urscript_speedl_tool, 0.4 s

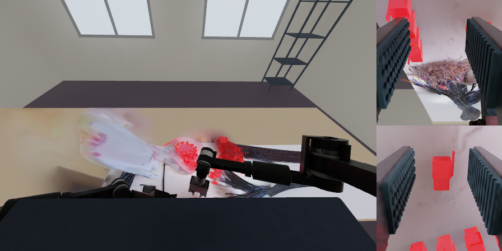R 68 830 221, 0 100 0, 96 0 -28, 35. L -30 811 149, 65 76 1, -2 0 100, 36. Base. Camera 893, 1 72 70, 100 -2 0

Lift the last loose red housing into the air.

speedl(in_tool([-0.002, 0.001, 0.002, 0.00, 0.00, 0.00]), a=5) # right
rq_move(144) # right
speedl(in_tool([0.007, 0.012, -0.008, 0.01, -0.21, 0.00]), a=5) # left
rq_move(142) # left
set_base([0.000, 0.000, 0.000])
